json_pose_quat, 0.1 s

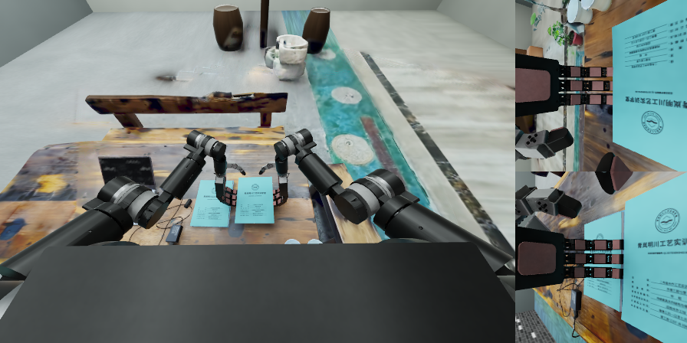R 565 -22 188, 76 25 -61, -65 23 -72, 117, tips -37 84 167, 83 204 220, 75 235 198, 79 252 164. L 565 79 185, 77 -30 -56, 62 19 76, 118, tips -32 -92 165, 66 -215 208, 62 -237 179, 58 -260 150. Base. Camera 112 2 962, 55 0 -84, -1 -100 0
{"right": {"position": [0.565, -0.022, 0.188], "rotation": [0.407, -0.596, 0.669, -0.178], "gripper": 0.117, "thumb": [-0.037, 0.084, 0.167], "index": [0.083, 0.204, 0.220], "middle": [0.075, 0.235, 0.198], "ring": [0.079, 0.252, 0.164]}, "left": {"position": [0.565, 0.079, 0.185], "rotation": [0.432, 0.611, 0.637, 0.182], "gripper": 0.118, "thumb": [-0.032, -0.092, 0.165], "index": [0.066, -0.215, 0.208], "middle": [0.062, -0.237, 0.179], "ring": [0.058, -0.260, 0.150]}, "base": [0.000, 0.000, 0.000]}

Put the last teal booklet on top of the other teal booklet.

{"right": {"thumb": [-0.037, 0.085, 0.166], "index": [0.082, 0.204, 0.220], "ring": [0.078, 0.252, 0.164]}, "left": {"position": [0.565, 0.078, 0.185], "rotation": [0.432, 0.610, 0.638, 0.182], "gripper": 0.117, "thumb": [-0.032, -0.092, 0.164]}, "base": [0.000, 0.011, 0.000]}
